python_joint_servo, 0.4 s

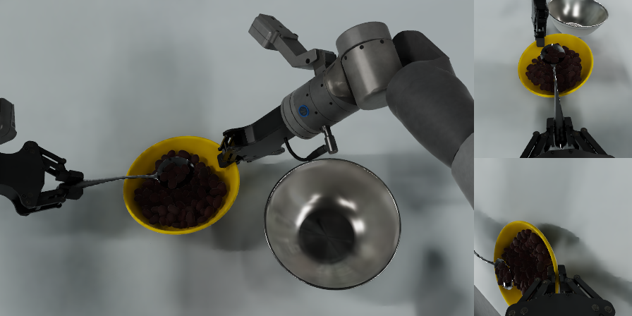R joints 60 15 -85 -41 99 59 14, 475 -7 42, -9 61 -79, 23 -76 -61, 5. L joints -34 42 47 -53 -28 -9 -75, 432 180 70, 2 -86 -51, -99 -9 12, 14. Camera 122 -16 895, 39 0 -92, -1 -100 0
right.servo_j([1.042, 0.260, -1.487, -0.720, 1.732, 1.030, 0.238])
right.gripper.move(0.005)
left.servo_j([-0.592, 0.725, 0.813, -0.923, -0.487, -0.160, -1.314])
left.gripper.move(0.014)

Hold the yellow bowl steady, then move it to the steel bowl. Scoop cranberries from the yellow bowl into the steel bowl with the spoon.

right.servo_j([1.046, 0.261, -1.502, -0.721, 1.754, 1.023, 0.236])
right.gripper.move(0.000)
left.servo_j([-0.613, 0.734, 0.856, -0.919, -0.521, -0.174, -1.304])
left.gripper.move(0.000)
